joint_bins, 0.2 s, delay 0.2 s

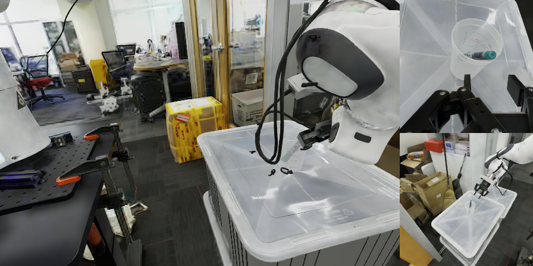R joints -22 64 -5 -73 59 113 28, 694 -145 141, 24 71 -66, 97 -10 24, 51. Camera 328 -520 386, 19 89 -42, 96 -25 -9

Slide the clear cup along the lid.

130 141 131 137 130 135 127 146
